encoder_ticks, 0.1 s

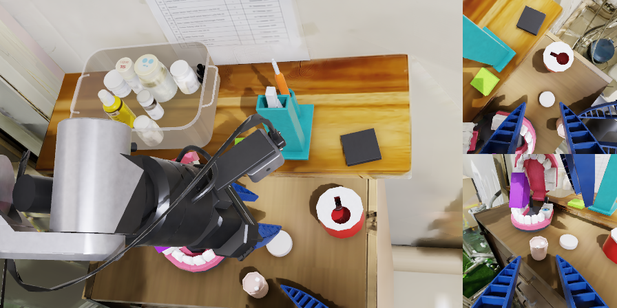R joints 11 -53 43 -141 17 19 -53, 275 -24 1, 66 69 -29, 72 -69 0, 50. L joints -112 55 -92 -115 -91 -53 -130, 378 -11 72, 27 -32 -91, -76 -66 0, 50. Camera 151 -195 717, 42 31 -85, 14 -95 -28
2176,1441,2537,442,2236,2265,1443,50,777,2678,1004,737,1011,1442,571,50

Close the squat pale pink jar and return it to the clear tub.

2176,1441,2537,442,2236,2265,1443,50,809,2674,1006,711,958,1445,538,51
